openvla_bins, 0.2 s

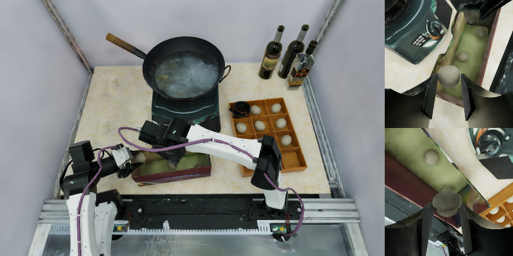R -51 90 853, -13 14 98, 54 -82 19, 40. L -195 109 842, 81 -28 52, 46 85 -26, 40. Camera 959, -4 -48 -88

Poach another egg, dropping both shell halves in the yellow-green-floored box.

128 128 128 128 128 128 154 128 128 128 128 128 128 169
